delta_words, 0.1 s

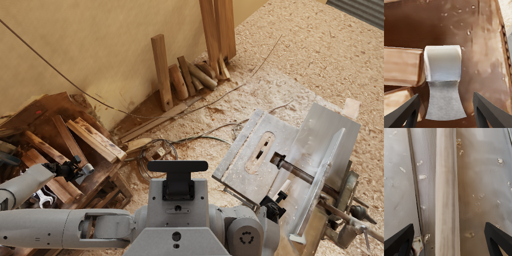R 489 1307 271, 43 83 35, 71 -7 -70, 76. L -630 1299 454, 34 89 30, 67 0 -75, 57. Camera 1397, 2 86 50, 100 -3 0

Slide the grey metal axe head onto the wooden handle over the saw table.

R left 8 down 26 near 11 tipnear 2 tipleft 2 close 7 L right 1 down 27 tipaway 0 open 1
